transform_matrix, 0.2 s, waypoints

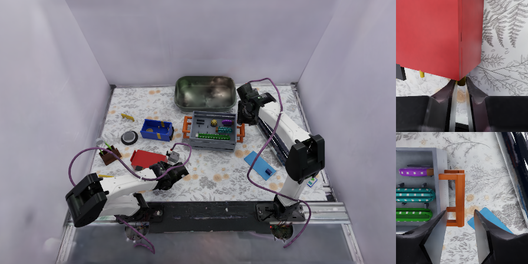R 372 -172 160, 47 -6 -88, -10 -99 1, 39. L 156 237 35, 59 27 -76, -21 -86 -47, 11. Camera -196 38 975, 54 1 -84, 0 -100 -1
right matrix: 0.874 -0.102 0.475 0.372 -0.086 -0.995 -0.057 -0.172 0.478 0.009 -0.878 0.160; gripper: 0.039
left matrix: 0.782 -0.208 0.588 0.156 -0.433 -0.859 0.273 0.237 0.449 -0.468 -0.761 0.035; gripper: 0.011

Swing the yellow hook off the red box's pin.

right matrix: 0.875 -0.102 0.473 0.372 -0.085 -0.995 -0.057 -0.172 0.477 0.010 -0.879 0.160
left matrix: 0.772 -0.142 0.620 0.162 -0.412 -0.854 0.318 0.245 0.484 -0.501 -0.717 0.043; gripper: 0.034
